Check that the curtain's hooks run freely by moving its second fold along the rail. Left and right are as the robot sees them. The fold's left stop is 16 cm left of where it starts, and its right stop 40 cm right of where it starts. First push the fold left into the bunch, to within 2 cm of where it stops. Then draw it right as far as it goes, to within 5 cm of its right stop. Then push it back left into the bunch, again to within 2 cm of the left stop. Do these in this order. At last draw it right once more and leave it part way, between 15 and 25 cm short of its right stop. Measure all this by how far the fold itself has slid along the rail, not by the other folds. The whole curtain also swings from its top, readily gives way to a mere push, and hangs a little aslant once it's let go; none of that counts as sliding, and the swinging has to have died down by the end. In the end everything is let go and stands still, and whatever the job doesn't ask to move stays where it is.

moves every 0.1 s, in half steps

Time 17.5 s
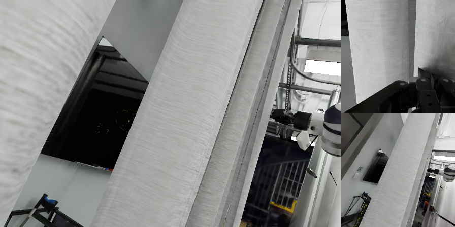C489 R576407488419500559441503419006e660469355

R488496496
R488496496
R489496498
R491496497
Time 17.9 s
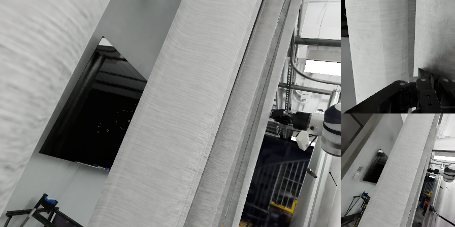C489 R575407488419500559441503419006e660469355

R493494497
R494494499
R494494499
R485492481
R476490460498498501495
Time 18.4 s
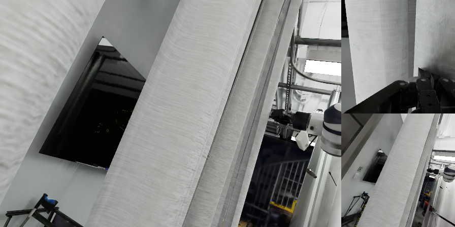C489 R574408488419500559441503419006e661469355

R464492435
R455492410
R450486394499498503495
R444480381
